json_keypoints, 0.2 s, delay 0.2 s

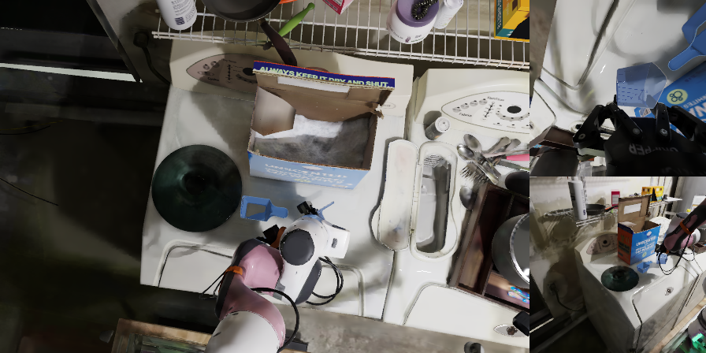R 452 -212 65, 29 -20 -93, 75 65 9, 66. Camera 256 -96 1401, 21 4 -98, 17 -98 0
{"arm": {"points": [416.4, -188.3, 177.1, 419.2, -240.5, 60.9, 483.8, -184.4, 69.0]}}

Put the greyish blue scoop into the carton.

{"arm": {"points": [414.6, -189.3, 179.8, 432.4, -228.6, 65.4, 467.2, -198.4, 69.9]}}
